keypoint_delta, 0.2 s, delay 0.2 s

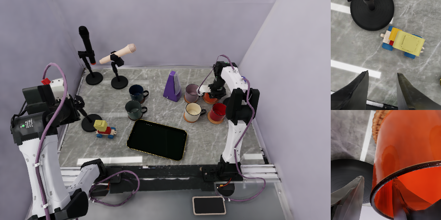R 341 780 571, 0 100 -1, -28 1 96, 30. L -357 558 308, -18 72 67, 96 -1 27, 30. Camera 858, 2 86 51, 100 -2 0

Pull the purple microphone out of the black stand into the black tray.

R497497500500500504502500495 L500500500504500501496500499
